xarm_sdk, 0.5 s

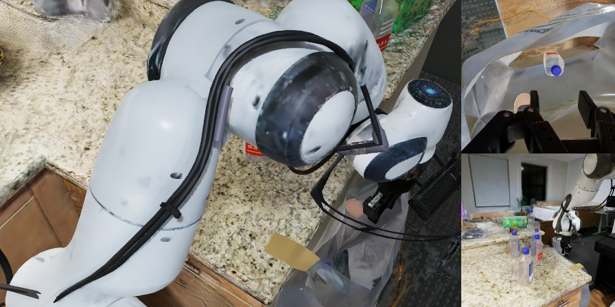R 541 -220 -33, 1 -1 -100, -94 33 -1, 47. Camera -97 -211 874, 54 29 -79, 47 -88 0
arm.set_servo_cartesian([540.7, -220.3, -33.0, -179.3, -0.3, -109.4])
arm.set_gripper_position(450)

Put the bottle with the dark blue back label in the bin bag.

arm.set_servo_cartesian([532.0, -213.3, 144.4, -180.1, -0.1, -110.3])
arm.set_gripper_position(441)
